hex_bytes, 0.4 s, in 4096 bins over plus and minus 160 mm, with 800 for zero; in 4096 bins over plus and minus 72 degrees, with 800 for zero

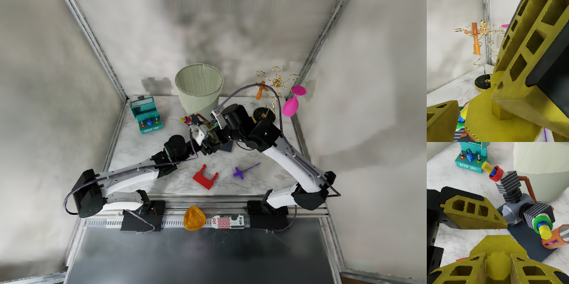R 26 599 415, -49 67 56, 75 0 66, 17. L 24 625 416, 79 0 61, 61 0 -79, 70. Camera 952, 2 86 51, 100 -2 0

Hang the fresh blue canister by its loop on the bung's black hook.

7F07FC8088047F8800FFF8028078038017FC80AAE8
